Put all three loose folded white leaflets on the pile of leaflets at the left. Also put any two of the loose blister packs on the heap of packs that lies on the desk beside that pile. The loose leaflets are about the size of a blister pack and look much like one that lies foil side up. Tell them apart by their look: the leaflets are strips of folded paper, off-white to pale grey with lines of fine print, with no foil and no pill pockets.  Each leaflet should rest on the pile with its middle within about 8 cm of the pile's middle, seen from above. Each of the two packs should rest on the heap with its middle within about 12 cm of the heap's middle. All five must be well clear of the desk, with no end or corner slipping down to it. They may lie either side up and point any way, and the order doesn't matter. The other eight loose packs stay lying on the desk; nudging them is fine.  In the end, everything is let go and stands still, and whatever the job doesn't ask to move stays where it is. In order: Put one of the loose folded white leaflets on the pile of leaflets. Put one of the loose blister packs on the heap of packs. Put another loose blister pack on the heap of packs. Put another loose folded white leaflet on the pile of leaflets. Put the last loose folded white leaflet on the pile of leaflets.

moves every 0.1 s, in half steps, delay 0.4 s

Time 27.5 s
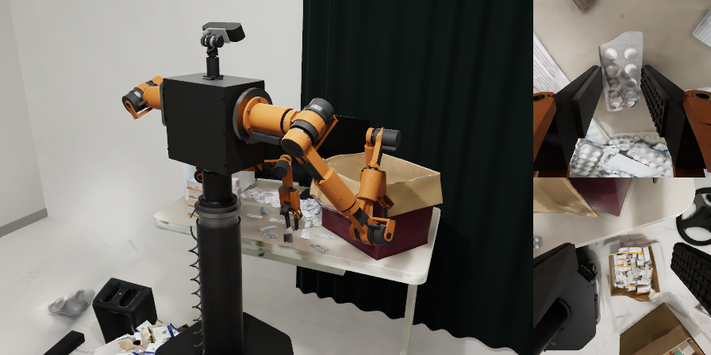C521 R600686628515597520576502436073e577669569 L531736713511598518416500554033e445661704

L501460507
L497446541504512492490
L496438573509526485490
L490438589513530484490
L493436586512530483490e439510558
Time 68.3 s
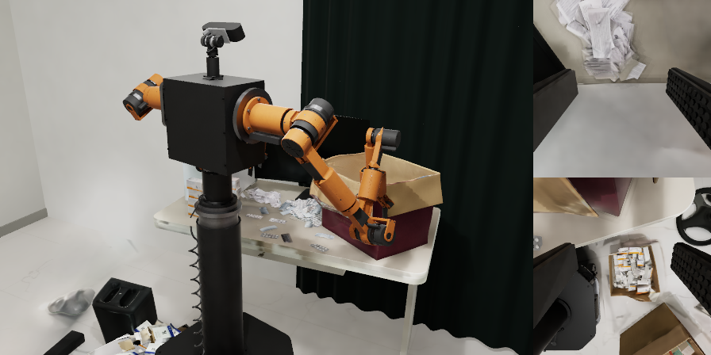C521 R600686628515597520576502436073e577669569 L488696780489592538443526422071e431656729

hold
hold
hold
hold
hold
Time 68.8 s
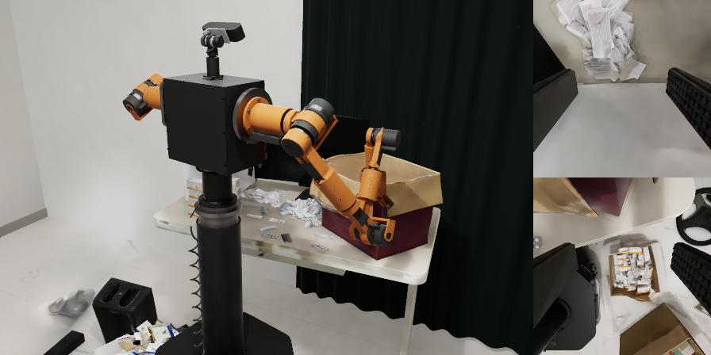C521 R600686628515597520576502436073e577669569 L488696780489592538443526422071e431656729

hold
hold
hold
hold
hold
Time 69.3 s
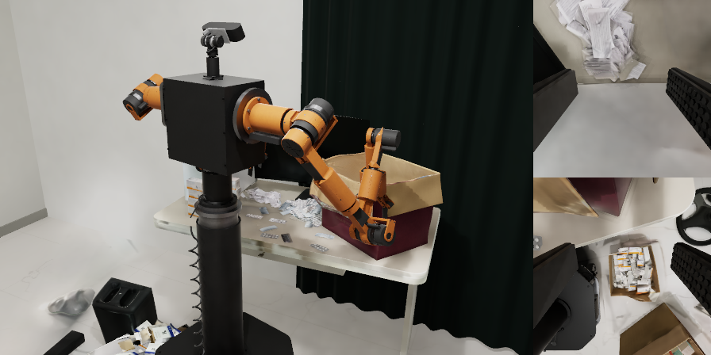C521 R600686628515597520576502436073e577669569 L488696780489592538443526422071e431656729

done
